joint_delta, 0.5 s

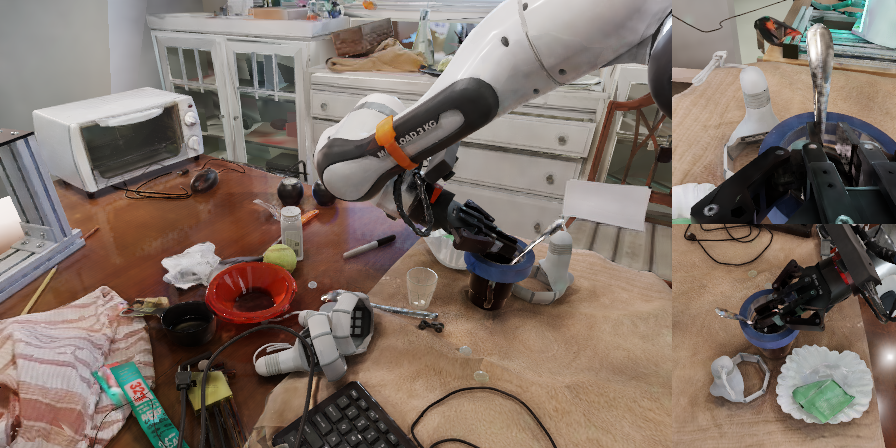R joints 1 57 -8 -67 -15 59 -20, 468 -122 127, -90 -22 -38, -24 97 0, 19. Camera 385 523 511, 47 -73 -50, -85 -53 -1

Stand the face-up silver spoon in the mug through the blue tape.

R502492500526496472490503
